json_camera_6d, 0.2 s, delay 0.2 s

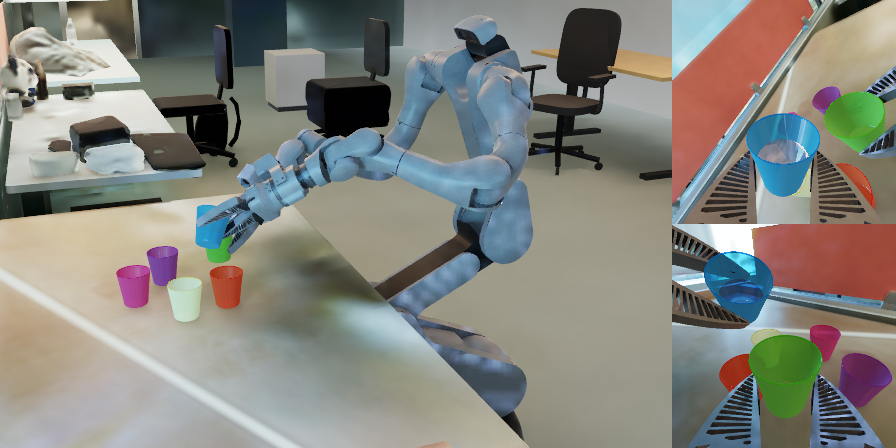R -286 50 1888, -52 69 -50, -81 -21 56, 72. L -283 9 1753, -86 46 21, 39 34 85, 75. Base. Camera 813, 0 -94 -34
{"right": {"position": [-0.286, 0.050, 1.888], "rotation": [-0.278, -0.697, -0.661, -0.806, -0.206, 0.555], "gripper": 0.072}, "left": {"position": [-0.283, 0.009, 1.753], "rotation": [-0.325, -0.816, 0.478, 0.389, 0.345, 0.854], "gripper": 0.075}, "base": [0.000, 0.000, 0.000]}

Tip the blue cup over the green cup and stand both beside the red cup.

{"right": {"position": [-0.288, 0.052, 1.889], "rotation": [-0.278, -0.699, -0.659, -0.801, -0.210, 0.561], "gripper": 0.061}, "left": {"position": [-0.264, 0.031, 1.734], "rotation": [-0.392, -0.886, 0.247, 0.312, 0.124, 0.942], "gripper": 0.064}, "base": [0.000, 0.000, 0.000]}
